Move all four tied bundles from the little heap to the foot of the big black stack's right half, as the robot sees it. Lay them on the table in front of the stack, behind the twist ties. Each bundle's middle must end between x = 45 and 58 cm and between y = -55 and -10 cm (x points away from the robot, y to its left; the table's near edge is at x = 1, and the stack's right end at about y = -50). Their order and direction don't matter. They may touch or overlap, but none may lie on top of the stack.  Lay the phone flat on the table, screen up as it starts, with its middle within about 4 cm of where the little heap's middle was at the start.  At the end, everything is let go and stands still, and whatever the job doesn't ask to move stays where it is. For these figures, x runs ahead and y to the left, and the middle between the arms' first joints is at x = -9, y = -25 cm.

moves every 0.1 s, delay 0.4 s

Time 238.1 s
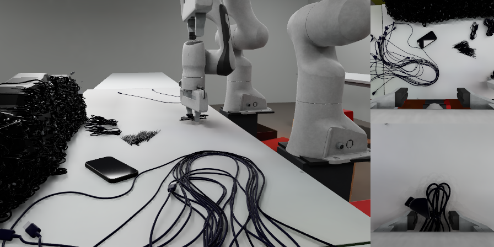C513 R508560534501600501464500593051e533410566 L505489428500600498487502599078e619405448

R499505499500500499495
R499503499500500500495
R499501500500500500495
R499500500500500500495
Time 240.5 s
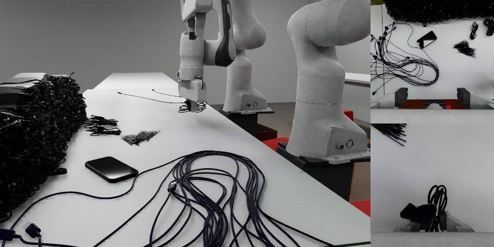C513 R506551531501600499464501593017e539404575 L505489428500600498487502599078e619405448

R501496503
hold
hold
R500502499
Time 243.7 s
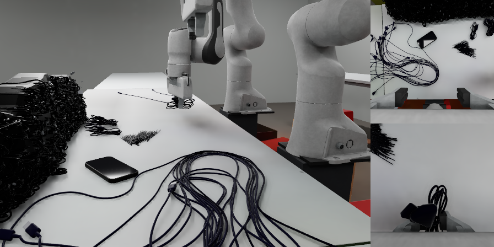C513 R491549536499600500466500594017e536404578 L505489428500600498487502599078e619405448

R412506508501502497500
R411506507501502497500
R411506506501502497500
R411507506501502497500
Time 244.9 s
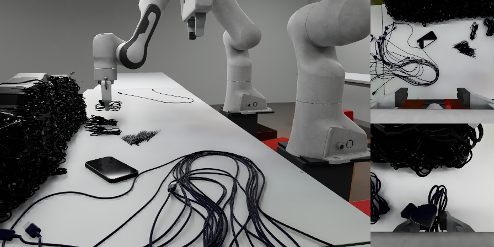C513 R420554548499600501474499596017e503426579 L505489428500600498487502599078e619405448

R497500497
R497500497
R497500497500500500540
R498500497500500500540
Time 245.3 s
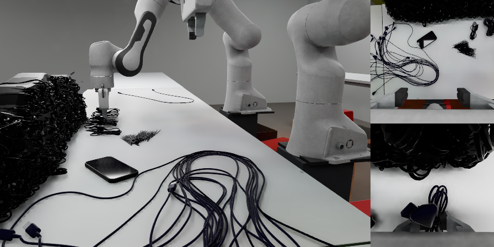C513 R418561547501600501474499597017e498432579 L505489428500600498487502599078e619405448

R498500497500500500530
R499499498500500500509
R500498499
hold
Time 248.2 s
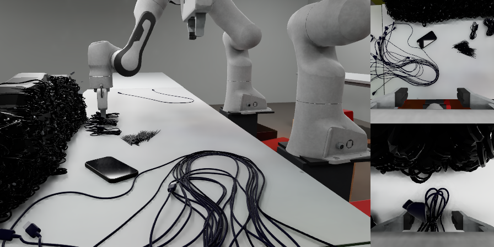C513 R417560547501600501474499597059e499432578 L505490428500600498488502599078e618405447

R528444556500502499500 L440566476501532498500
R534454571500504499500 L436568475500534498500
R538462580499504500500 L433570474500534498500
R540467582500504500500 L432570474500535498500
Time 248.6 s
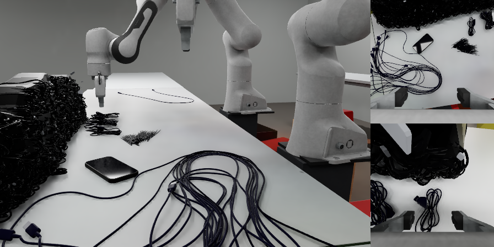C513 R416546548501600501474499597059e505425580 L498499425498600498506502600078e607401444

R541468580500504500500 L432571474500534498500
R540467577500504501500 L431571474501534499500
R537470567500503501500 L437571476501531499500
R533473559500503501500 L442570477500528500500
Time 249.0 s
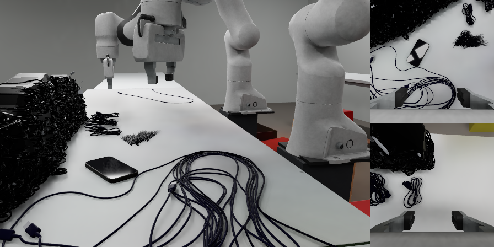C513 R422531567502600501478499597059e516413588 L483516419498600499538501592078e580399439

R526480542 L453566481500519500500
R520486529 L462562485501511501500
R513493515 L472549490501505501500
R509498507 L478538492501503502500
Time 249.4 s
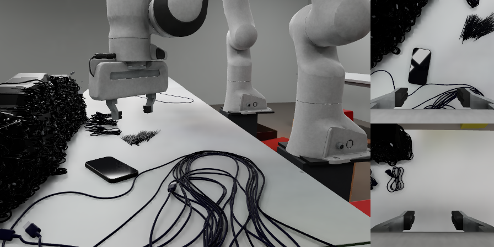C513 R431522591502600501482499598059e528406594 L468535414500600500566500575078e553406436

R506501503 L483523494
R504502502 L487512496
R503501502 L489506496
R502501502 L491503497
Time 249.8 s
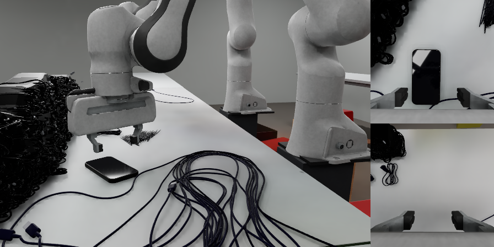C513 R436517600501600501484499599059e535403596 L460551410502600500575499567078e537416433

R502501502 L492503497
R501500502 L492503497
L494504497
L496504498
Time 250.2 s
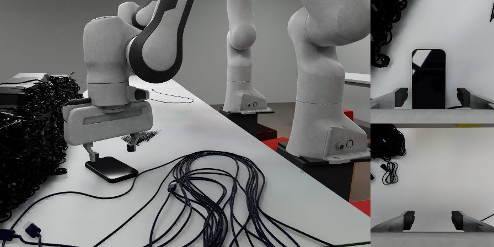C513 R437518600502600501483500599059e536403596 L458554410502600500575499566078e533419432

L497503499
hold
hold
hold
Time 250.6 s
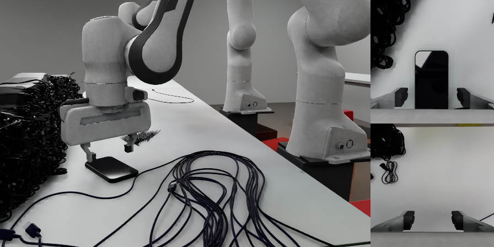C513 R438517600502600501483500599059e536402596 L457555409500600501576500566078e532419431

hold
hold
hold
hold
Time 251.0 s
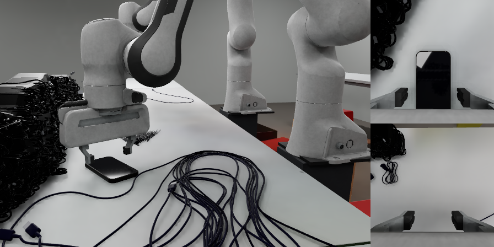C513 R438517600501600501483500599059e537402596 L456556409500600501576500565078e532420431

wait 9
L501503501
L501506502
L501509502
L500512502
L500514502
L499514502
L499512502
L498509502
L497506501
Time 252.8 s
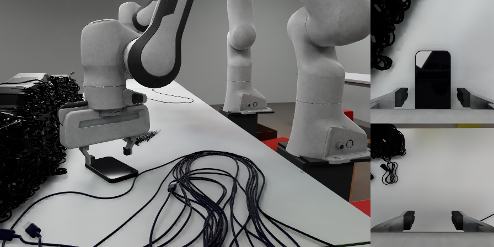C513 R438517600501600501483499599059e537402596 L456556409500600501576500565078e531421431

L497505501
L497505501
L497505501
L498504501
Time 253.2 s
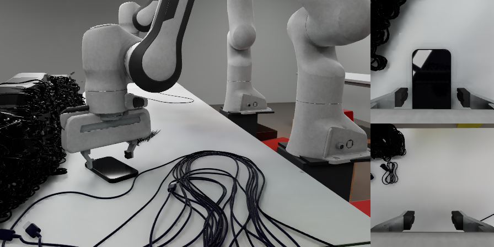C513 R438517600501600501483499599059e537402596 L457558410500600501576499565078e530422431

L498502500
L498501499
hold
hold
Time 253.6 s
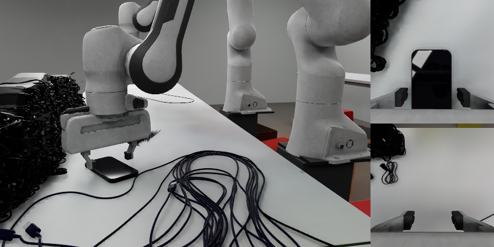C513 R438518600501600501483499599059e536402596 L457559410500600501576500565078e530422431

hold
hold
L501502500
L501505500
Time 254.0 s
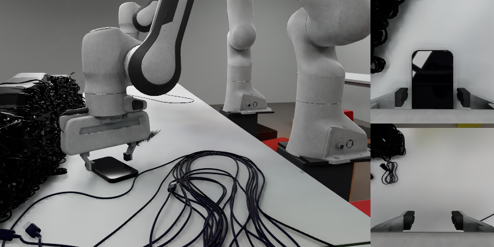C513 R438518600501600501483499599059e536402596 L456560410499600501576500565078e529423431

L501508500
L500510500
L500508500
L499505500
L499502500
hold
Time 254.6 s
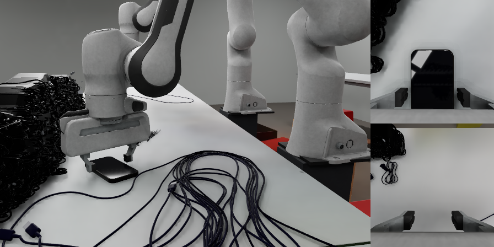C513 R438518600501600501483499599059e536402596 L456561410500600501576500565078e529423431

hold
hold
L500500500500500500495
L500500500500500500495
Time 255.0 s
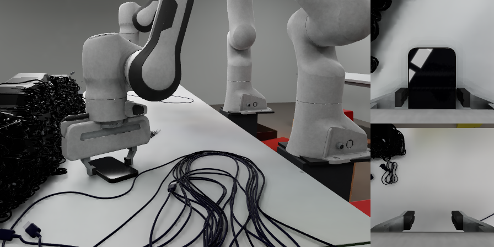C513 R438518600501600501483499599059e536402596 L456563410500600501576500565078e528424430

L500500500500500500490
L500500500500500500490
L500500500500500500495
L500500500500500500495
L500493500500500500495
L500487500500500500505
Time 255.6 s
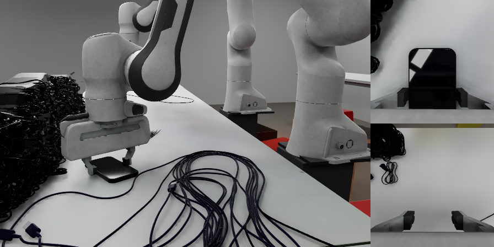C513 R438518600501600501483499599059e536402596 L456563410500600501576500565072e528424430

L500477500
L500467500
L502465501
L505466501
L508475501
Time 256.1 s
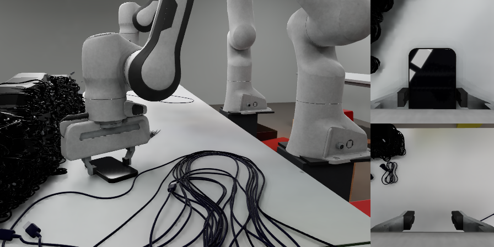C513 R437518600501600501483499599059e536402596 L456562410499600501576500565072e528424430

L510483501
L511488501500500497500
L512491501500500497500
L511491501
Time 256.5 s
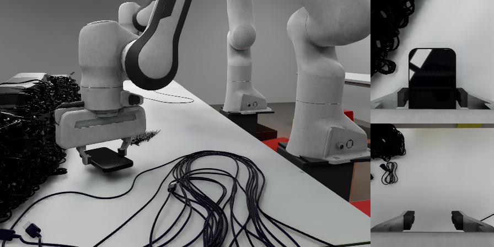C513 R437518600501600501483499599059e536402596 L453556410497600501576501565072e530421431

L509491500
L506492499
L504495499
L502498499
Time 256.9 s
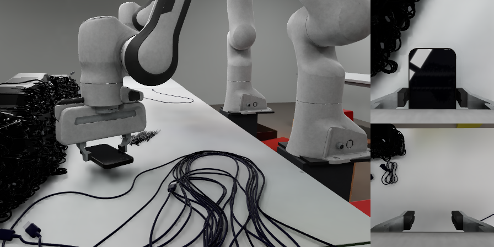C513 R437518600501600501483499599059e536402596 L454554410498600501576500565072e532420431

hold
L499502500
L498502500
L498502500
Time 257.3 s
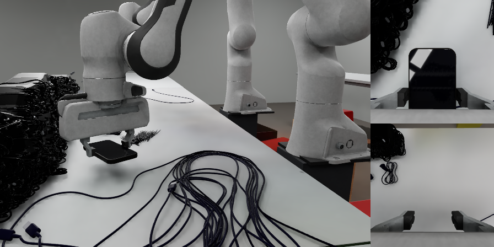C513 R437518600501600501483499599059e536402596 L456552410500600501576499565072e534418431

L498502500
L498502500
L498502500
L498502500
L498502500
L498502500
L498502500
L498502500
L497501500
L497501499
L497500499
hold
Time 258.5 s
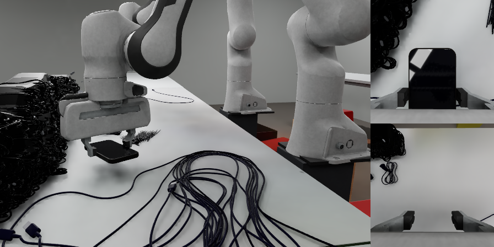C513 R437518600501600501483499599059e536402596 L457552410500600501576499565072e534418431

hold
hold
hold
hold
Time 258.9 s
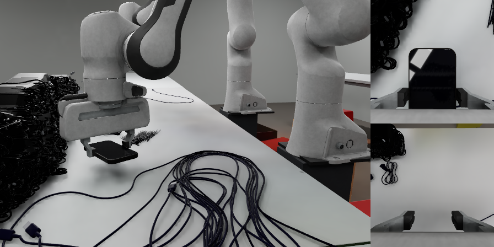C513 R437518600501600501483499599059e536402596 L456552410500600501576499565072e534418431

L503499508
L506497515
L512495529
L519492540
L527487555
L533482565
L538480573
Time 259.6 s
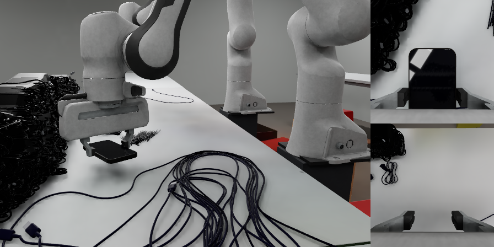C513 R437518600501600501483499599059e536402596 L456552412500600501576499566072e534418432

L541479578
L543482579
L544484578
L544488576
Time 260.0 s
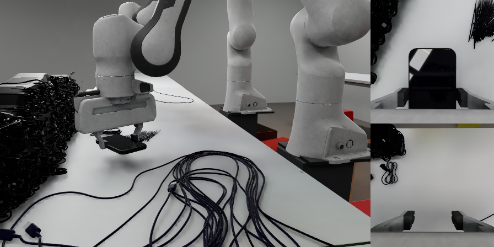C513 R437518600501600501483499599059e536402596 L460552427502600501576498566072e536415438

L543490575
L542492575
L541493575
L540494574
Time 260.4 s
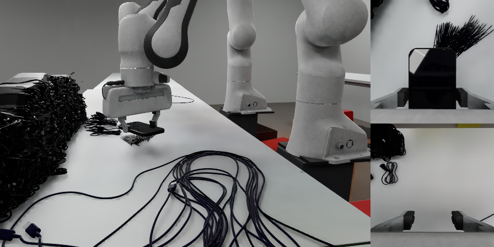C513 R437518600501600501483499599059e536402596 L470548451502600500576498565072e543411446

L539495574
L539495573
L538496573
L537496573
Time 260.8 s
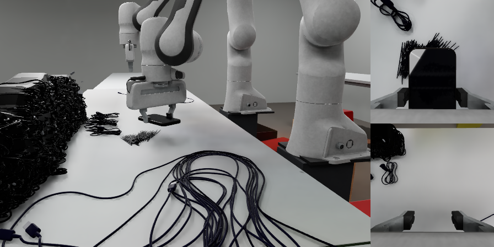C513 R437518600501600501483499599059e536402596 L480548476501600500576499565072e548408453

L535497574
L532498575
L531500576
L529504574
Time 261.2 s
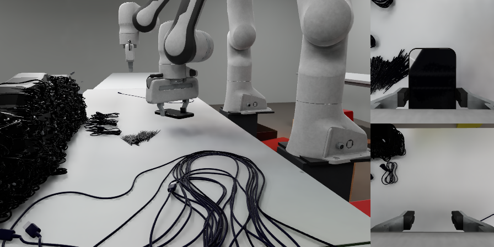C513 R437518600501600501483499599059e536402596 L491548499501600500576499565072e552408460

L528508572
L523518560
L518528549
L510533530
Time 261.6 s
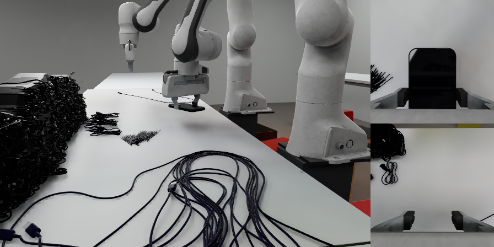C513 R437518600501600501483499599059e536402596 L501546522499600502576500565072e554409468

L503534516
L498527507
L496520503
L496514502
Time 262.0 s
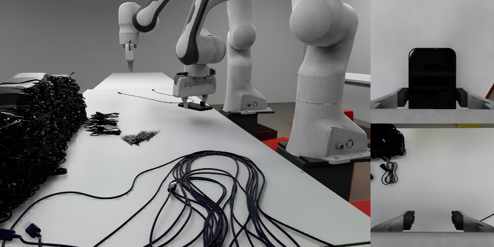C513 R437518600501600501483499599059e536402596 L510550541499600501576500565072e553414476

L498510503
L499509503
L499509503
L499506503
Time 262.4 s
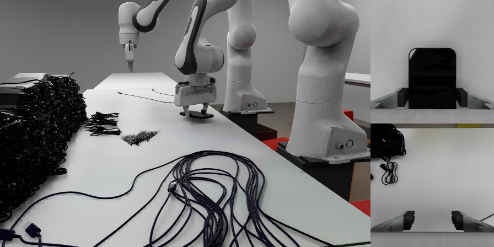C513 R437518600501600501483499599059e536402596 L510558543501600500575500566072e549419482

L499504503
L499501502
L500500502
L500500502501500501514
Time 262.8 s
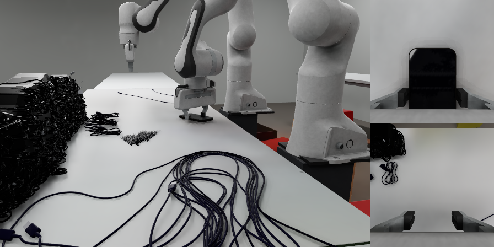C513 R437518600501600501483499599059e536402596 L510561543501600500575500566072e548421483

L500500502501500501507
L500500501501500501506
hold
hold
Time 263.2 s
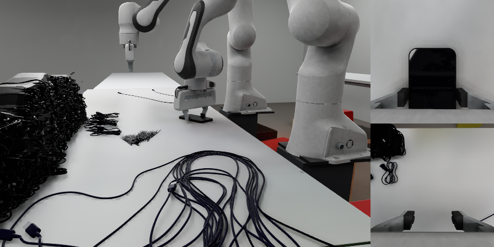C513 R437518600501600501483499599059e536402596 L510562543501600500575500566072e548421484

L501501498
L502501498
L502501499
L502501499
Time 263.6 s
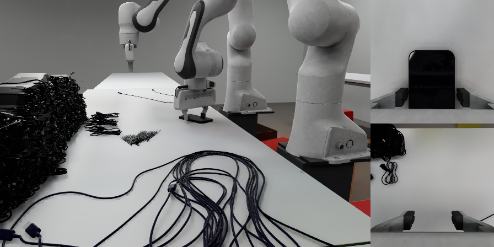C513 R437518600501600501483499599059e536402596 L509562544500600501575500566077e548421484

L501501499
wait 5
L500492499
L500485499
L499475499
L500467498
L501452495
L503440492
L504428482498500497500
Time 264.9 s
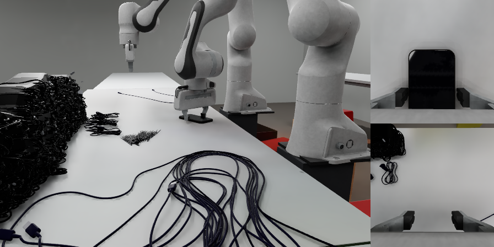C513 R437518600501600501483499599059e536402596 L509561544499600501575500566077e548421483

L505422473499501497500
L505424456499502497500
L505428443499502497500
L507440439499502497500
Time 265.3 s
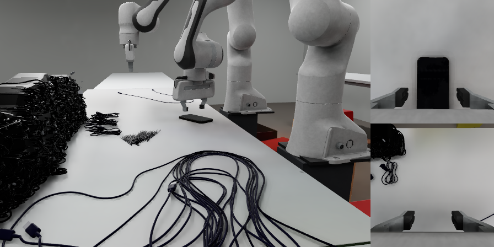C513 R437518600501600501483499599059e536402596 L508551545497600501575501566077e553415478

L508450441499502498500
L510464453499503498500
L511474464499503497500
L511484477500503497500
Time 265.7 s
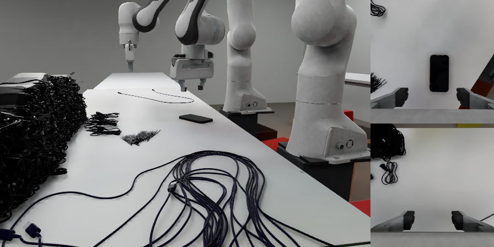C513 R437518600501600501483499599059e536402596 L506531536498600501574501567077e563405465

L509490486500503497500
L507494491500502497500
L506496493499502497500
L505496494499502496500
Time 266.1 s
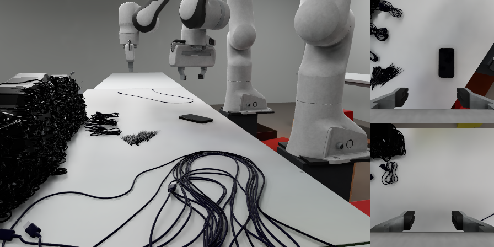C513 R437518600501600501483499599059e536402596 L506520523497600501574502567077e574400455

L505496494499502496500
L504496495500502497500
L502496497
L502498499
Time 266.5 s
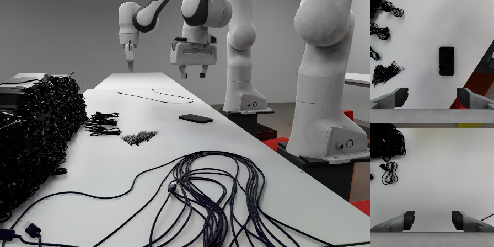C513 R437518600501600501483499599059e536402596 L507519522497600501574502567077e576400453

hold
L502501501
hold
hold
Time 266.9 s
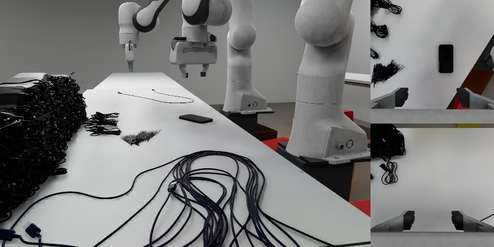C513 R437518600501600501483499599059e536402596 L508518520500600501575500566077e577399453

hold
hold
hold
hold
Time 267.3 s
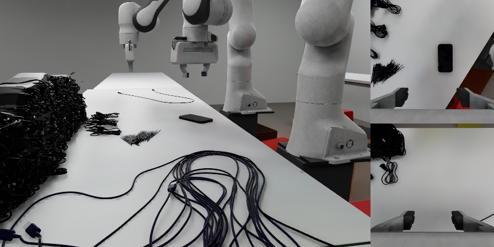C513 R437518600501600501483499599059e536402596 L508518520500600501576500565077e577399453

hold
hold
hold
hold
